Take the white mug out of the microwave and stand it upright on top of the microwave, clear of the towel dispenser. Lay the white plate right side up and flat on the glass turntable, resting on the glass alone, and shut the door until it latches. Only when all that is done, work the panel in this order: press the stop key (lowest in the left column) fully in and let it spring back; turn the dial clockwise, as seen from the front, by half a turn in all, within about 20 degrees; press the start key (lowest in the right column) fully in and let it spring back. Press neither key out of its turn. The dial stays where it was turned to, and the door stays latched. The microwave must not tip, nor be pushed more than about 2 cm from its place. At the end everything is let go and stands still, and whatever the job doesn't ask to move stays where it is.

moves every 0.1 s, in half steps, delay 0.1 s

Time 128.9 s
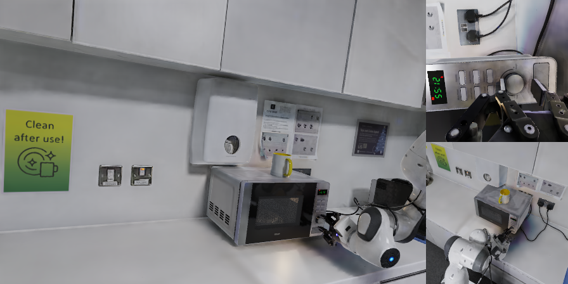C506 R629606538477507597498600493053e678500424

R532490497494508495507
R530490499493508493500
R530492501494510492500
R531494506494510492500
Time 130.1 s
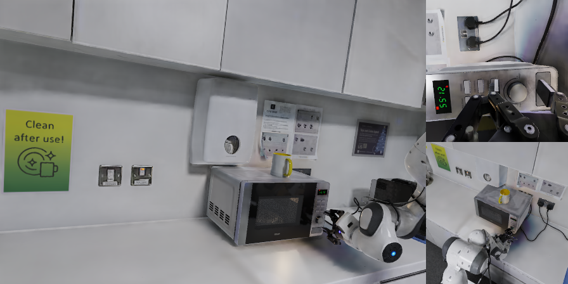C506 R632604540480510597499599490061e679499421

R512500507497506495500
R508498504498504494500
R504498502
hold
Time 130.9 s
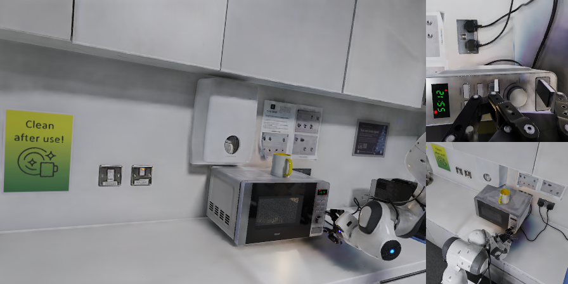C506 R634604541483511598502599489061e680499421

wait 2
R501500502
R499500506
R497502507
R497502509
R495502513
R495504513
R494506516
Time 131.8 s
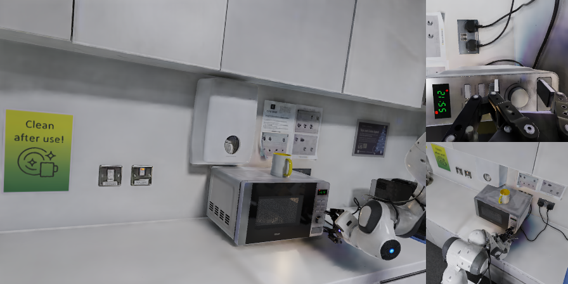C506 R634603541483511598502599489061e680499421

R492510517
R492512517
R491516518
R492518520
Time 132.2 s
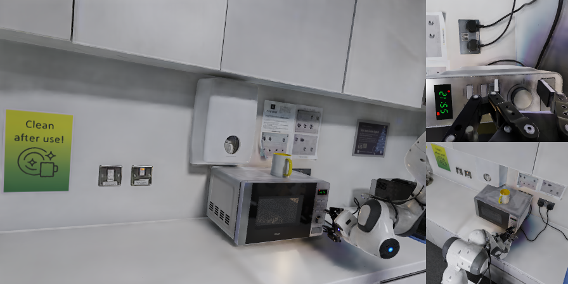C506 R633603542483511598502599490061e680499422

R492518520
R492518517
R493516514
R495516513
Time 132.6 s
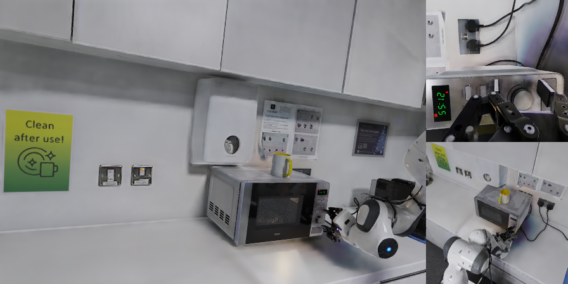C506 R633603543483511598502599490061e679499423

R495516513
R495516513
R495514513
R495514513
R495514513
R495514513
R495514513
R502512496
R509512482
R515510465
R522504451
R530490434501500502527
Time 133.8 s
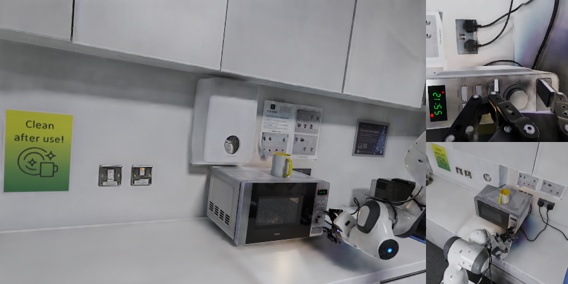C506 R634606541483513598503599488061e680499422

R534472421502500503527
R530466431503500505525
R530460431503500505516
R529462436503500505508
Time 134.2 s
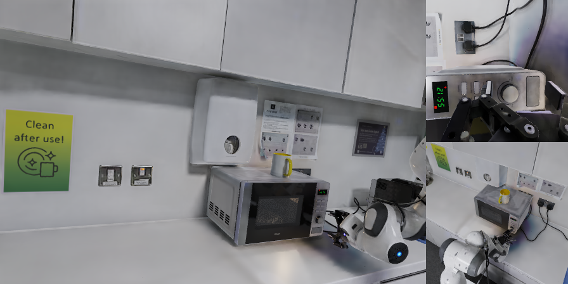C506 R637605534483513598504599487088e681497416

R526468439503502505500
R523470445503502505500
R520474450502500506500
R517478457502500506500
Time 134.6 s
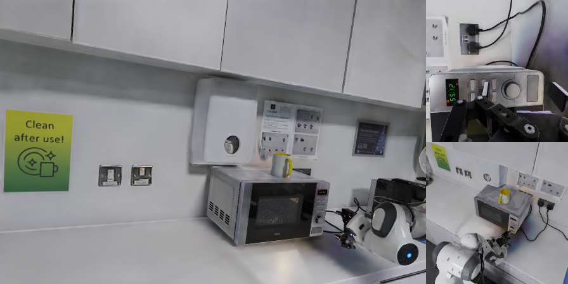C506 R640602529483513598505599488088e682495410

R515478461502500506500
R513480462503500508500
R511480463503500508500
R511482463502500506500
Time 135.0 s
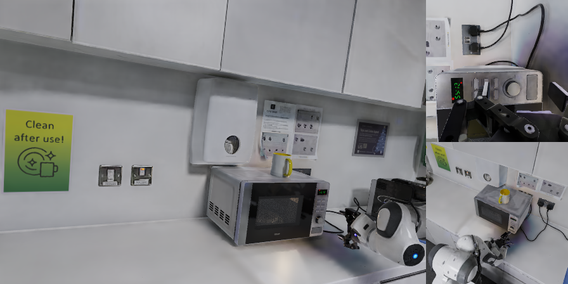C506 R641601526483513598505599488088e683494406

R509482470502500506500
R506484474502500506500
R504486478503500508500
R503488479502500506500
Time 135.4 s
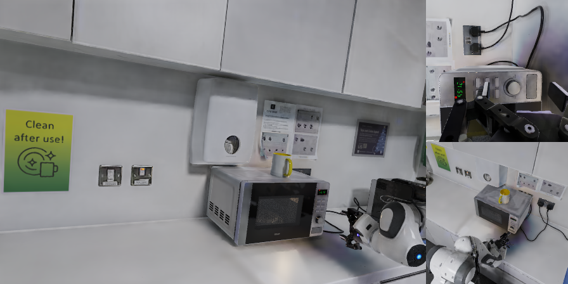C506 R642600524483513598505599488088e683494403

R502490482502500506500
R502488482502500506500
R502488484502500506500
R501490487
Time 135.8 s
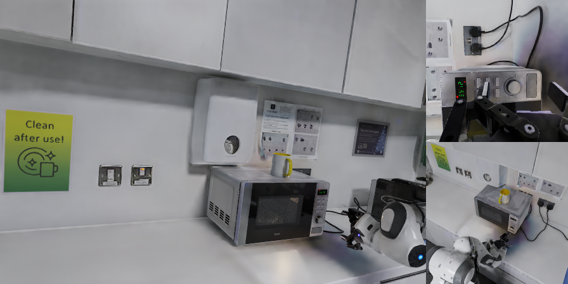C506 R642600523483512598503599488088e683493402

R502494492
hold
hold
R501502504
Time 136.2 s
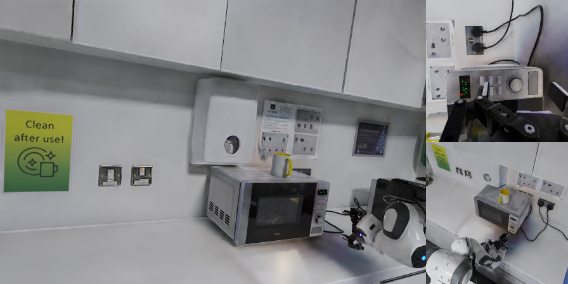C506 R642598521483512598502599488088e684493400

R499502506
R499502506
R499502506
R499502506
R499502506
R499504506
R498504504
R498504504
R498504504
R498502504
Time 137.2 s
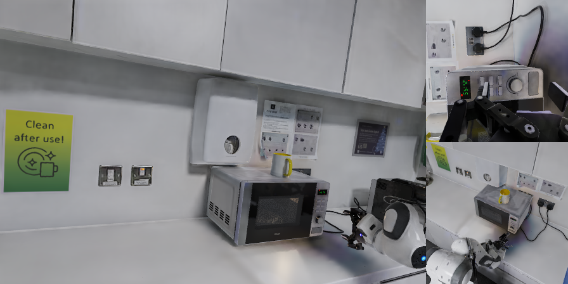C506 R643599521483511598502599489088e684493400

hold
hold
hold
hold
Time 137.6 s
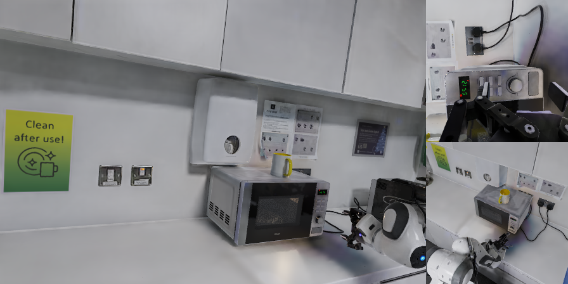C506 R642599522483511598501599489088e684493401

hold
hold
hold
hold
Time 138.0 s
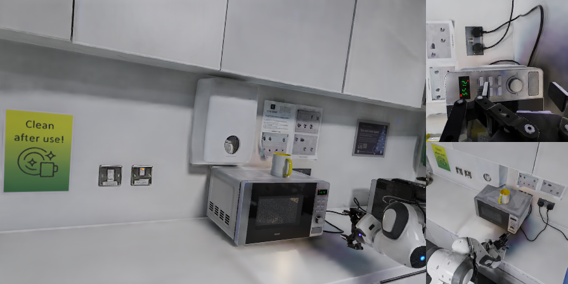C506 R642599522483511598501599489088e684493401

hold
hold
hold
hold
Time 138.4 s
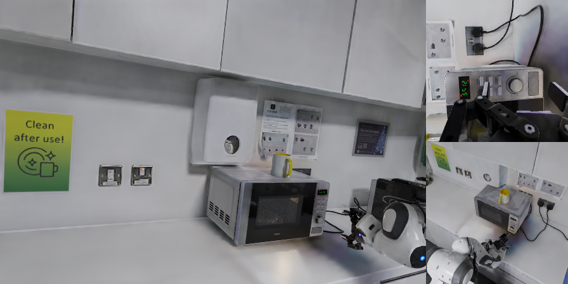C506 R642599522483511598501599489088e684493401

hold
hold
hold
hold
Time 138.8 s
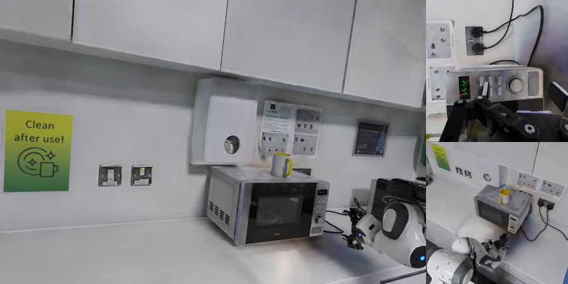C506 R642599522483511598501599489088e684493401

done
